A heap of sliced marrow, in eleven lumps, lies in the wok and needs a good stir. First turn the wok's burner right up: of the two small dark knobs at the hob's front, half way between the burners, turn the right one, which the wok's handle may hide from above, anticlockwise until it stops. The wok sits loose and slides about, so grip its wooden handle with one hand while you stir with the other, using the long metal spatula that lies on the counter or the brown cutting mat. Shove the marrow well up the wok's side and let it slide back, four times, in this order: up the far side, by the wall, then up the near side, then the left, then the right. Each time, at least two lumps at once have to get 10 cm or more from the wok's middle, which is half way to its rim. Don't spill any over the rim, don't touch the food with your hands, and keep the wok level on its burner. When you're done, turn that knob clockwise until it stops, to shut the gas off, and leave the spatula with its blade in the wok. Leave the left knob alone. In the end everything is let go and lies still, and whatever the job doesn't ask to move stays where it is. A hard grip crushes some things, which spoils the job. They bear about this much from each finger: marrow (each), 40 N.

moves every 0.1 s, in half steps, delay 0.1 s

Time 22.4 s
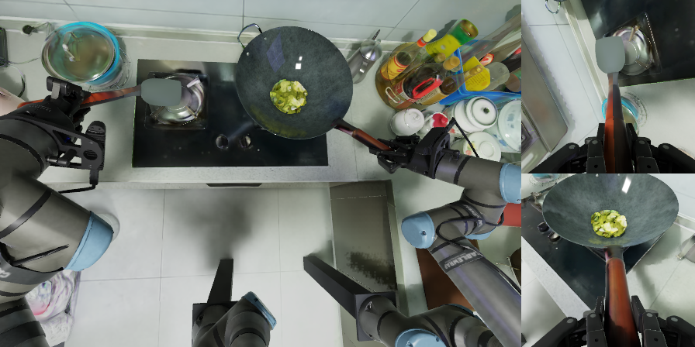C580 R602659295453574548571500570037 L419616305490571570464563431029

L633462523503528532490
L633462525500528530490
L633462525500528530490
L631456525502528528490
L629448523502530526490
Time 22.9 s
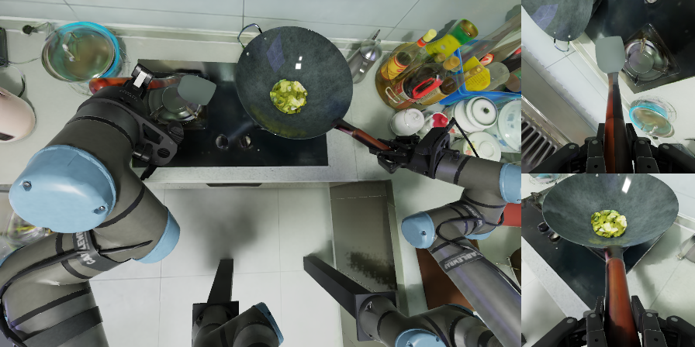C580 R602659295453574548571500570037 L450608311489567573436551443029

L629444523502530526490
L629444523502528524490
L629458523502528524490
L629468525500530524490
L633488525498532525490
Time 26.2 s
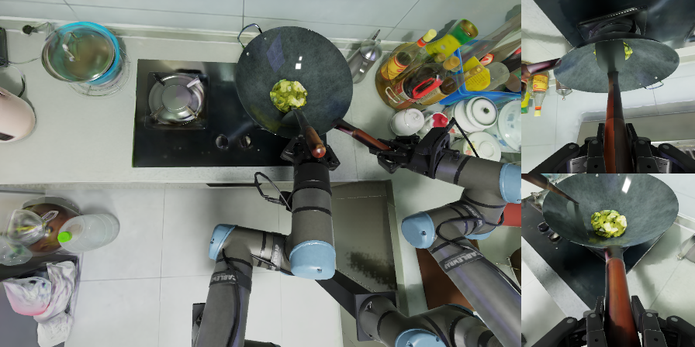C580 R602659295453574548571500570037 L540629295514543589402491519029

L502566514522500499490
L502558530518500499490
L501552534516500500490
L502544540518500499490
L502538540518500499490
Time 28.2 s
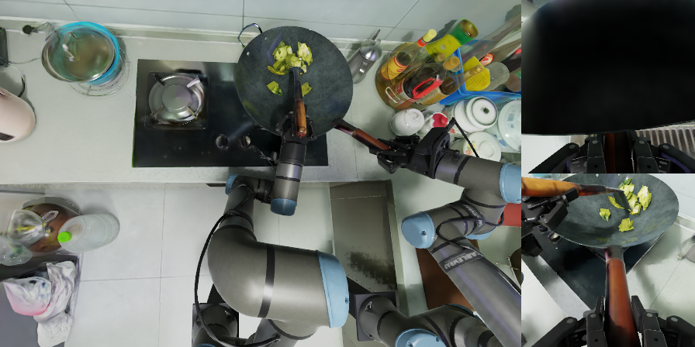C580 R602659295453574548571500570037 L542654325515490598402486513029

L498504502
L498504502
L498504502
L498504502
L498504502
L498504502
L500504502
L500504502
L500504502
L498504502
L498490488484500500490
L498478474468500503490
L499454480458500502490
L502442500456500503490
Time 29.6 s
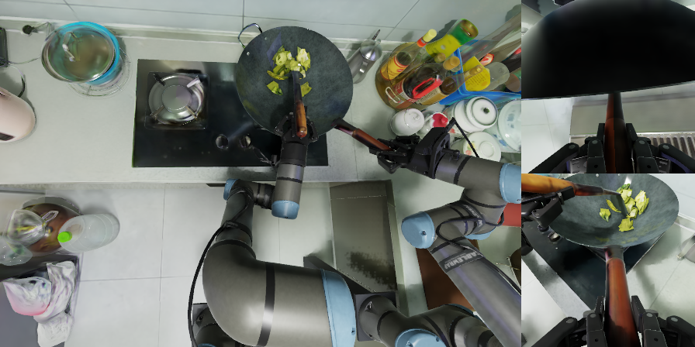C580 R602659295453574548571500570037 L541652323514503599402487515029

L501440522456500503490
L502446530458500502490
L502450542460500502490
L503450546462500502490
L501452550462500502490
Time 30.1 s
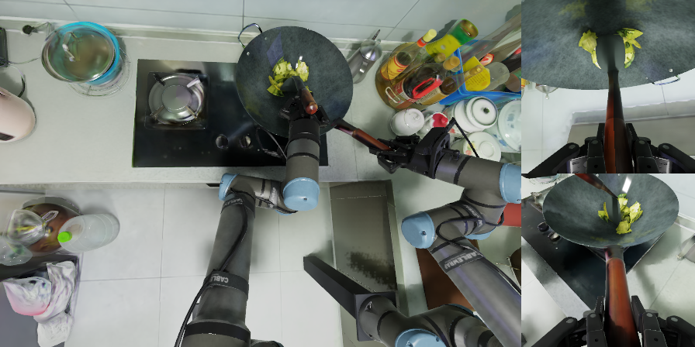C580 R602659295453574548571500570037 L542642327514533593402490518029

L502454552462500502490
L502448556462502504490
L503444558462504504490
L500432557468510503490
L500430555472514502490
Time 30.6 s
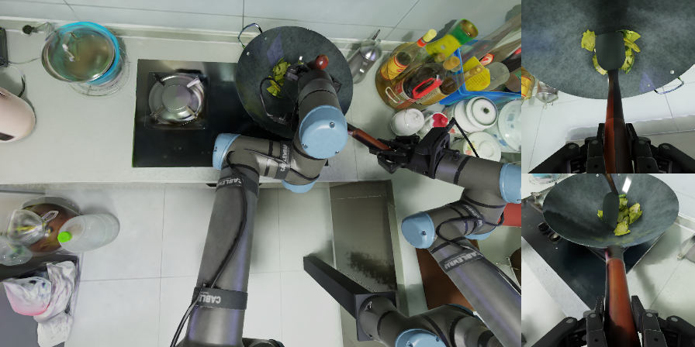C580 R602659295453574548571500570037 L543630341514563576403495523029

L500438542482514503490
L501454532488512502490
L500480514494506501490
L499490506
hold
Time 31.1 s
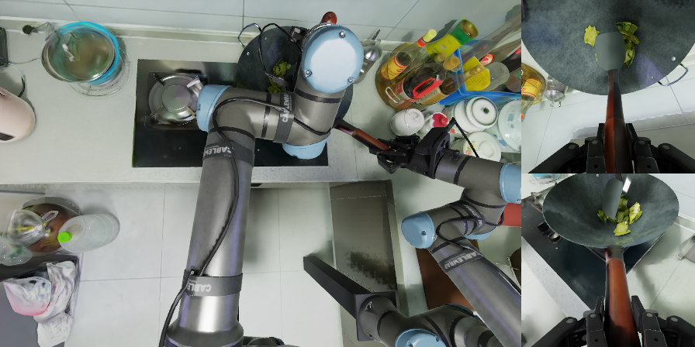C580 R602659295453574548571500570037 L542619349519572566405497531029

hold
hold
L500500512502498500490
L500502524504496499490
L497504547508492499490
L497504559510490499490
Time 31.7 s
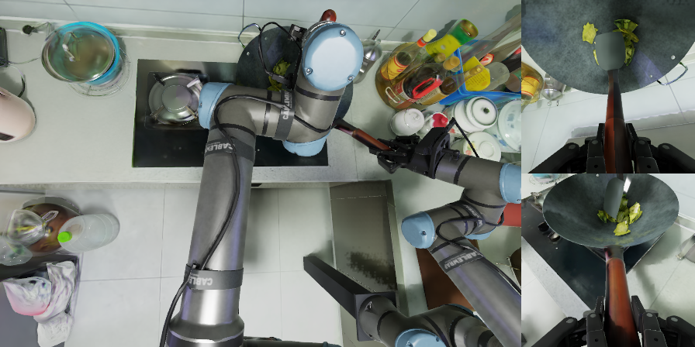C580 R602659295453574548571500570037 L542619352518571568405496530029

L496498569510490499490
L498492569510490499490
L500478569510490499490
L502470566512488500490
L504456566510490500490
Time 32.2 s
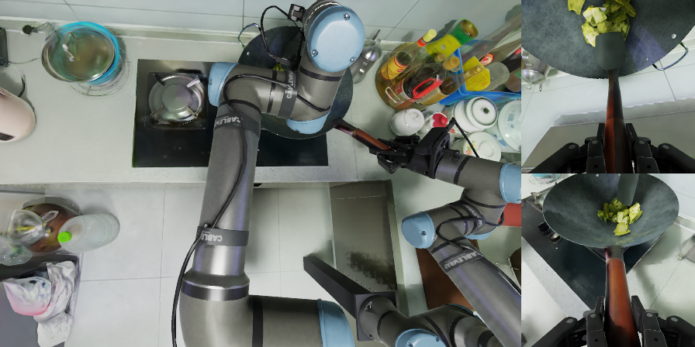C580 R602659295453574548571500570037 L542617367513565575402495521029

L504452564510490500490
L506470552506494501490
L508496537505494503490
L509524523501498506490
L510536515
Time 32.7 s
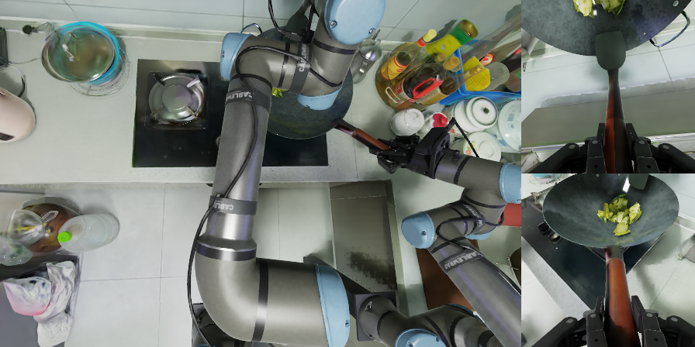C580 R602659295453574548571500570037 L543611379508561579401493515029

L507536507
L505528503
L503524493
L504524483500500502490
L502528471
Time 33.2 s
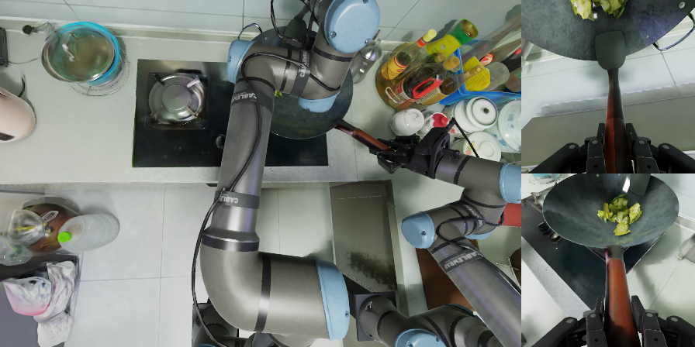C580 R602659295453574548571500570037 L544618380507561579402491515029

L501524467
L502530457502500502490
L502532449504500501490
L502536431508500501490
L498538419512500500490
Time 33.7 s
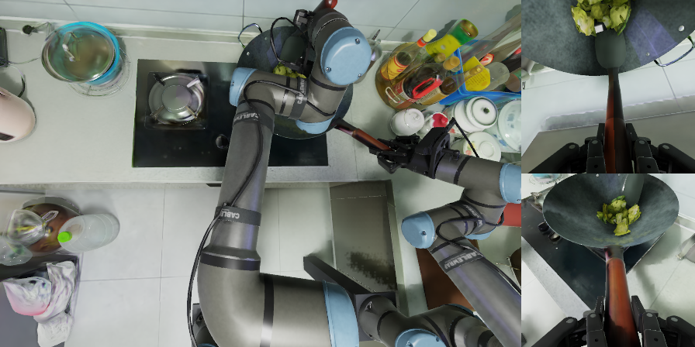C580 R602659295453574548571500570037 L545626370506560580402490515029

L498540403514500500490
L494540396516500500490
L495538387516500500490
L495538385518500499490
L493534386516500498490
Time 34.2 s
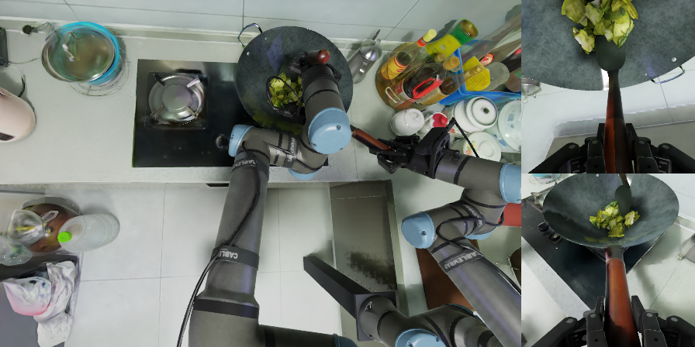C580 R602659295453574548571500570037 L544635348506550586402488514029

L489526388518500495490
L489514401511498494490
L495510410509498495490
L500498433498498498490
L504490447492500501490
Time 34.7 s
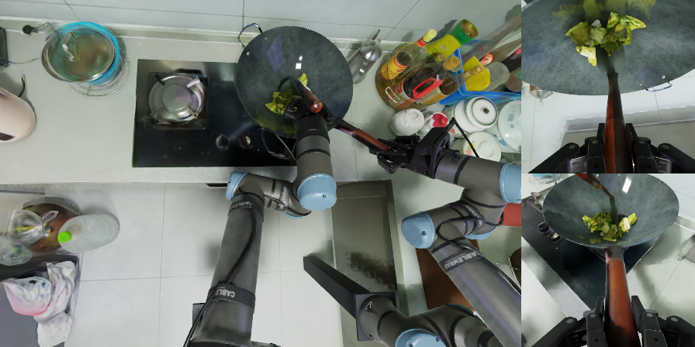C580 R602659295453574548571500570037 L542641325507541591401490512029

L509478468481500505490
L513474478477500506490
L510466488474500504490
L505464493476498502490
L503464495478498499490
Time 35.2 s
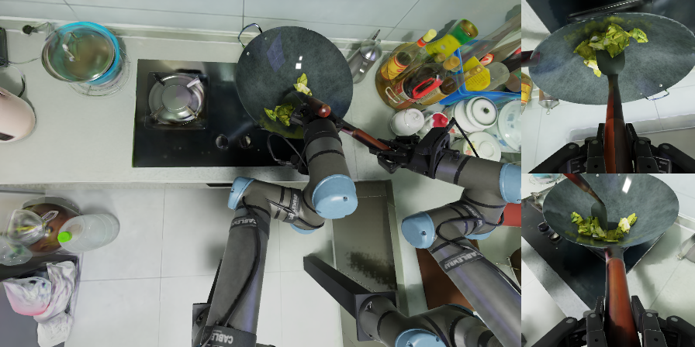C580 R602659295453574548571500570037 L544636318505555583401489513029

L502464500478498501490
L502472498484500500490
L500476500488500500490
L500488498
L500492500
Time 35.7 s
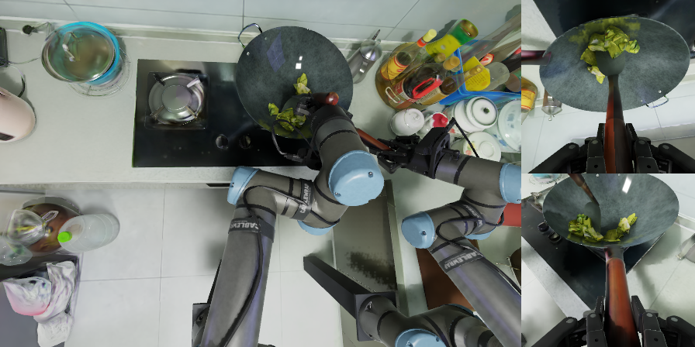C580 R602659295453574548571500570037 L545630318504567574401491514029

hold
hold
hold
hold
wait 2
L496496539496500499490
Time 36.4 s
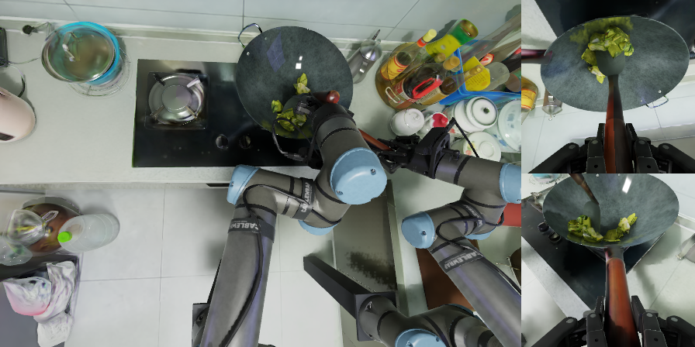C580 R602659295453574548571500570037 L545629318505567574401491514029

L493494576491500495490
L486478583491510493490
L482468557493520493490
L480460527497536496490
L482466513498544498490
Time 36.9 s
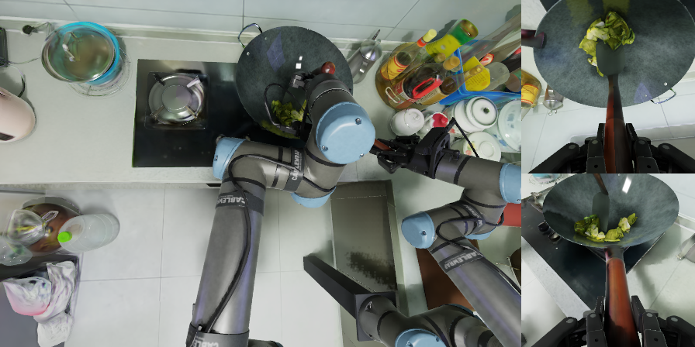C580 R602659295453574548571500570037 L543624330513570570403496522029

L486472504500550500490
L488468504500550500490
L493474505500540500490
L492480503500530500490
L496492503500516500490
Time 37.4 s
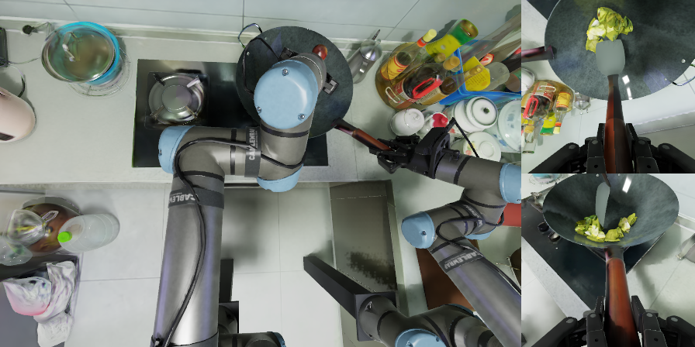C580 R602659295453574548571500570037 L540618332537570561416497555029

L496498503500508502490
hold
hold
hold
hold
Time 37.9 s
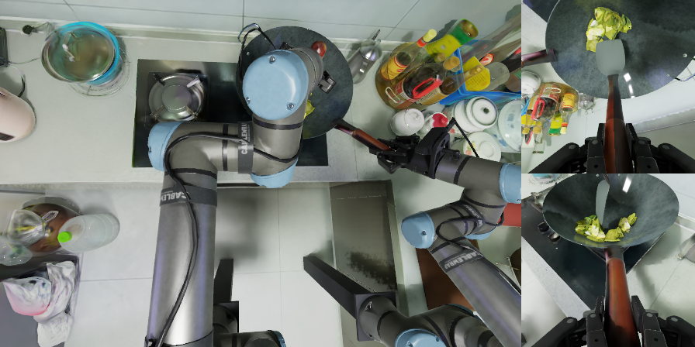C580 R602659295453574548571500570037 L539617332539571559419496559029

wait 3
L504488485500488500490
L506476473500478500490
L507456440500460500490
L508448418502454500490
L508450390506452499490
L504458380510458499490
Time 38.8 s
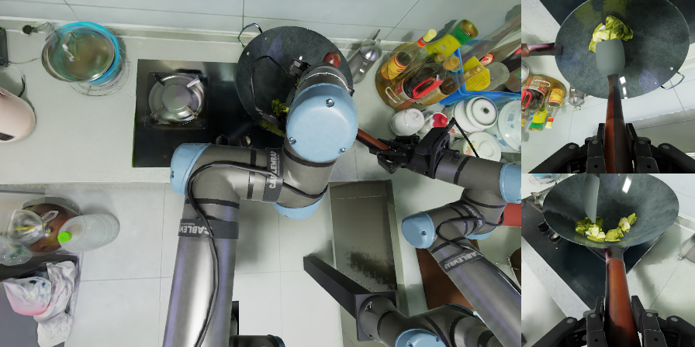C580 R602659295453574548571500570037 L541610321524570567407496538029

L500486379516470498490
L499508383520480497490
L497542399526490498490
L499554409528496498490
L496562436526498498490
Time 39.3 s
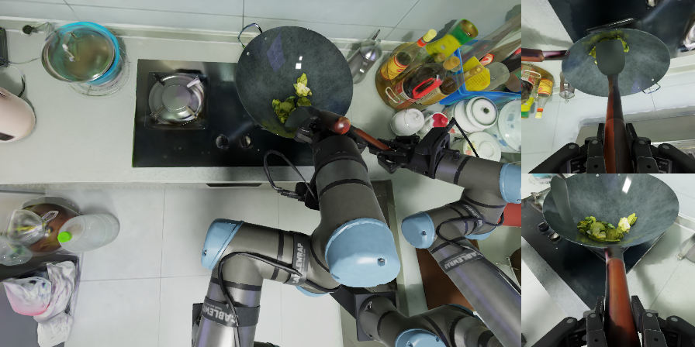C580 R602659295453574548571500570037 L541611295511559580402494519029

L497554452522500499490
L497558480522500499490
L499566494522500499490
L498568516518498497490
L498566527514498498490
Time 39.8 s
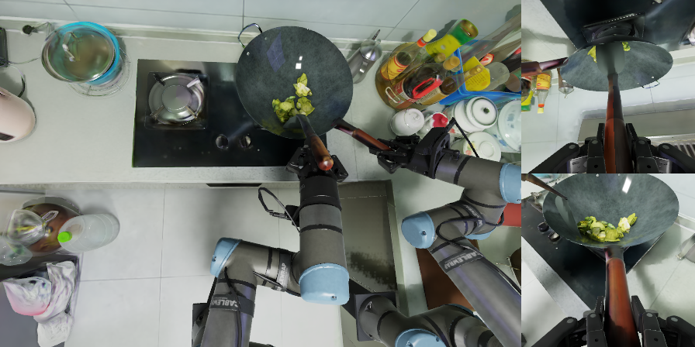C580 R602659295453574548571500570037 L541625288512543589402492517029

L499562536510500499490
L500562538510500499490
L500558540512500498490
L500556540514500498490
L501546544514500500490
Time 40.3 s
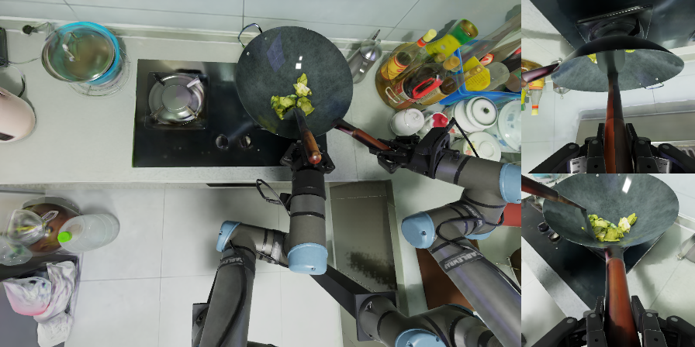C580 R602659295453574548571500570037 L541639296512534593402492516029

L501538548512500498490
L501506559496500499490
L500478569482500499490
L501450575468500501490
L499446575464500501490
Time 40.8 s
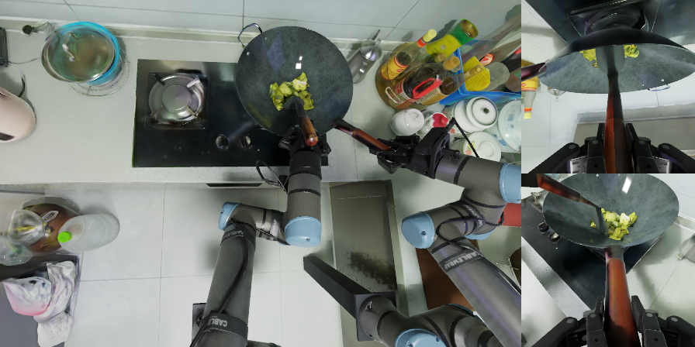C580 R602659295453574548571500570037 L542642309513537592402492517029

L499442575460502502490
L497442577460504502490
L495434578464520503490
L493428578468534505490
L497432571477550508490
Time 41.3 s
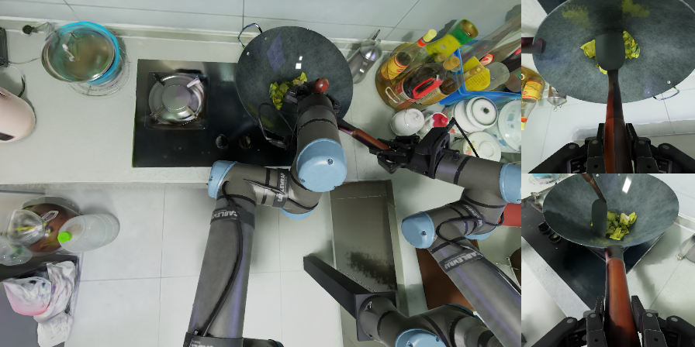C580 R602659295453574548571500570037 L542630325515561578403496523029

L504438564485558508490
L511460561493566505490
L516478564496568503490
L520496568498570500490
L522498567500570500490
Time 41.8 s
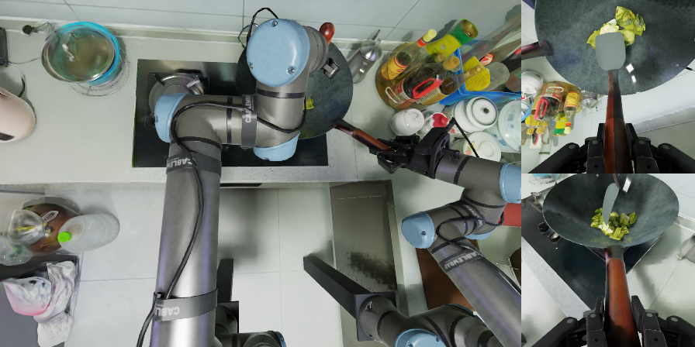C580 R602659295453574548571500570037 L544618342547571553428497569029

L518500556500556500490
L514500542502542500490
L507502521500520500490
L501502508500508500490
hold
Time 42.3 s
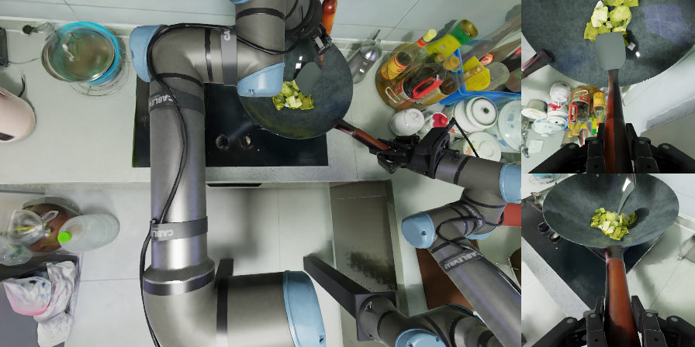C580 R602659295453574548571500570037 L548618352562571533456496590029

hold
hold
hold
L507502505502500498490
L514508512503502493490
L528514524506504487490
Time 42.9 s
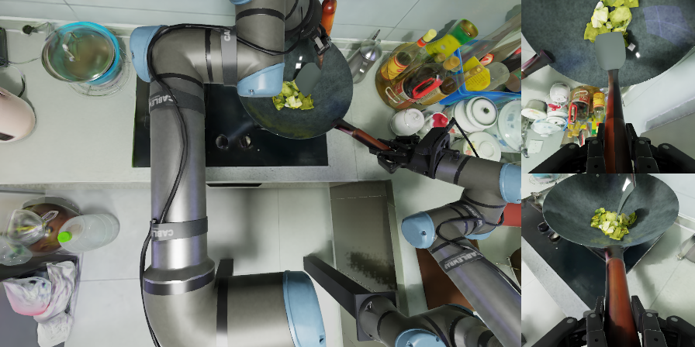C580 R602659295453574548571500570037 L548618353563570534456496590029

L533520533506504483490
L535512541505504481490
L533502544503504479490
L522504537501502482490
L513516530500502484490
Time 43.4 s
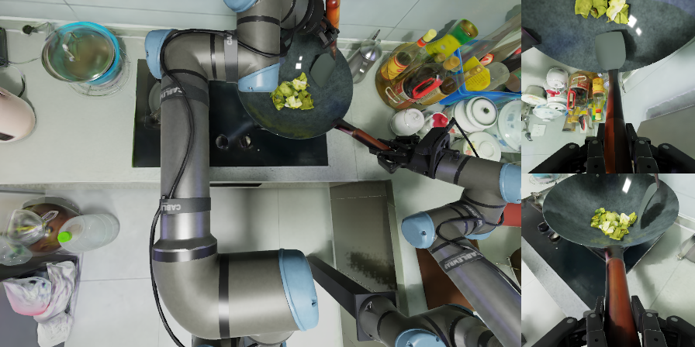C580 R602659295453574548571500570037 L555620361573560534459498591029

L499528518498500488490
L496532511499500492490
L490528498501500496490
L487522492
L475522482506504499490
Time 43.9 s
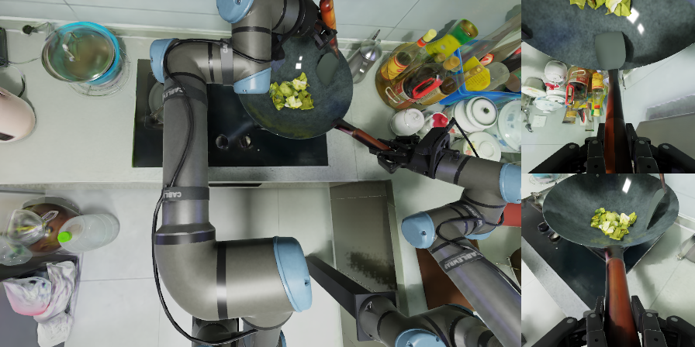C580 R602659295453574548571500570037 L555625363577554534459501591029

L470522474508504501490
L458528464512508502490
L454530460512510502490
L441532458512516502490
L433530459512518502490
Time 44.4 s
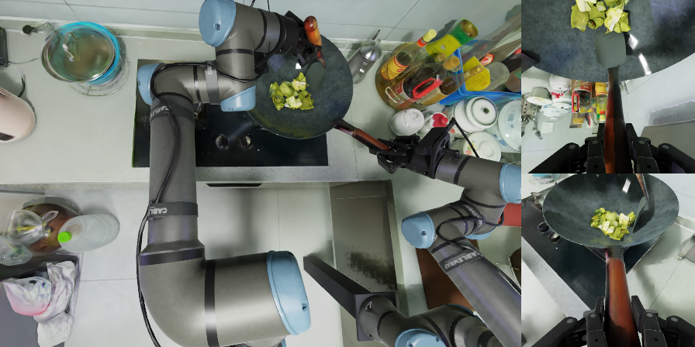C580 R602659295453574548571500570037 L547632356579552533464494593029

L424526467508518501490
L421524473506516499490
L419516484499512496490
L420508490495510497490
L428502493494508499490
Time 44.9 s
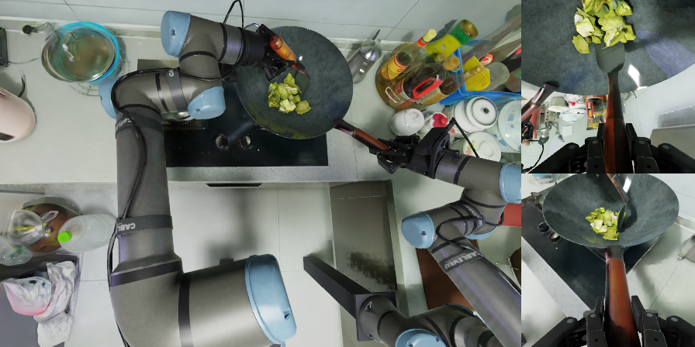C580 R602659295453574548571500570037 L530637350583550525476490597029

L436502489496506503490
L449498483501506508490
L456492478502506512490
L471482480503506518490
L475478483499502520490
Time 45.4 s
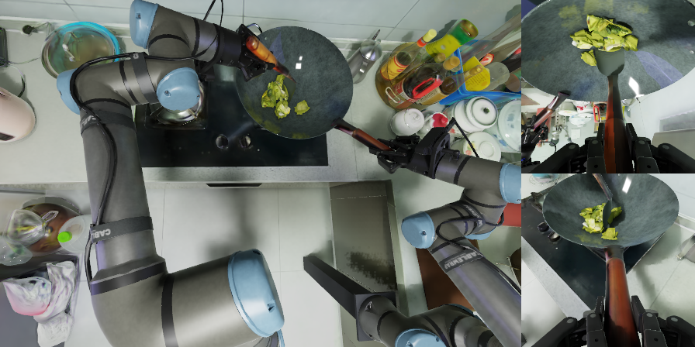C580 R602659295453574548571500570037 L518637347582554520481491598029

L484476490499502520490
L489474492496500517490
L495478493498500512490
L497484492498500510490
L499490496499500506490
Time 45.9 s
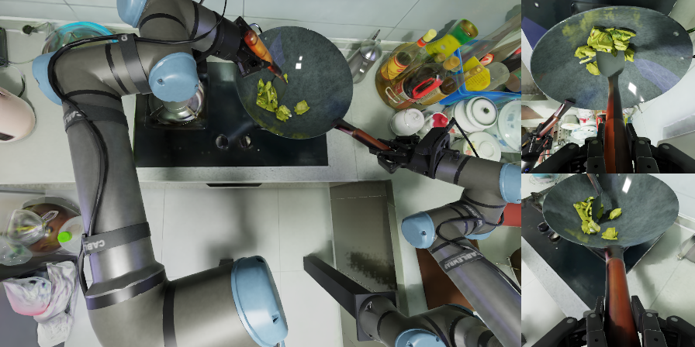C580 R602659295453574548571500570037 L514631344573566519484490598029

L500496500
hold
hold
hold
hold
L528494514496500503490
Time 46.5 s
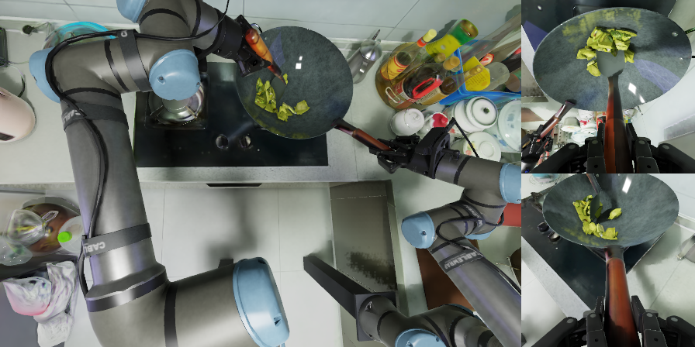C580 R602659295453574548571500570037 L514631344572567518484490598029

L557488528490500503490
L561474529490492503490
L543466518492484503490
L521460505496470503490
L512460498496464501490
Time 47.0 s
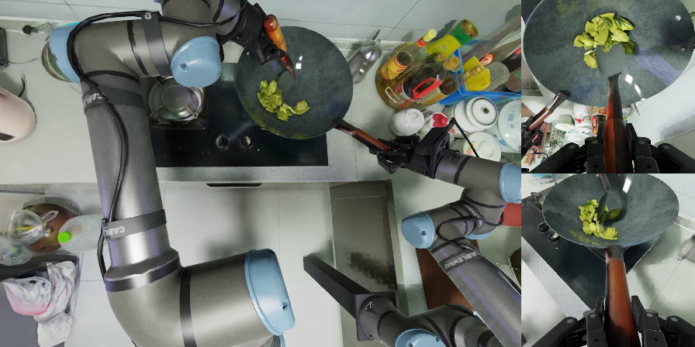C580 R602659295453574548571500570037 L523626348569570520478494597029

L503466493496456499490
L503468493498456498490
L503474491500464498490
L501480494500474500490
L499490496500488500490
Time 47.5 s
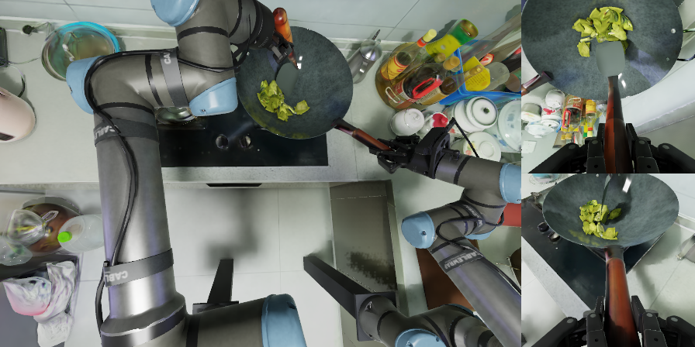C580 R602659295453574548571500570037 L524619347560570539449496586029

L502496498
hold
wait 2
L482490499500508500490
L463482497502516498490
L423472499505528495490
